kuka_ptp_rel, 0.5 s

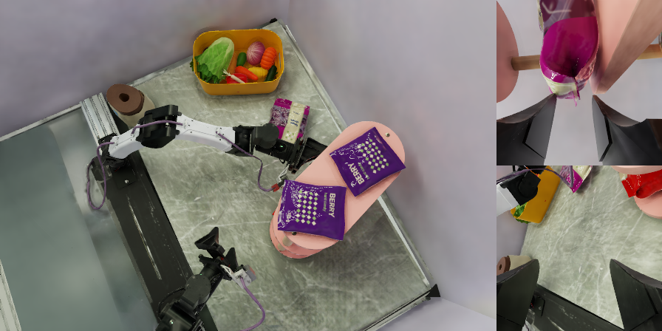R joints 29 35 38 -20 0 43, 218 -148 247, 82 48 -30, 19 -74 -65, 83. L joints -30 133 101 28 18 96, 593 -37 225, 69 -72 -6, 2 10 -99, 42. Camera 220 -285 1372, 13 26 -96, 90 -45 0

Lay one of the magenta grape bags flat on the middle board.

R: GRIP(85.1)
L: PTP_REL {A1 2.81, A2 -12.11, A3 -15.74, A4 2.97, A5 3.03, A6 -0.49}
L: GRIP(60.2)
